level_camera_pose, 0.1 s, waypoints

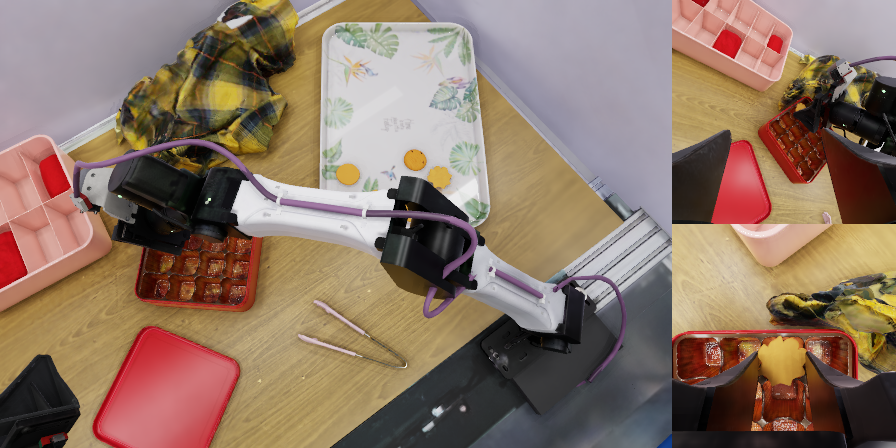R -297 672 197, -76 65 5, 7 0 100, 41. L -323 462 -37, -58 27 77, 60 -50 63, 84. Camera 752, -1 96 29, 100 1 0
R426668299424565505507500600041 L419615241442527577560450563084

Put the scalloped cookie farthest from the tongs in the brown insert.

R426668299425566505508501600055
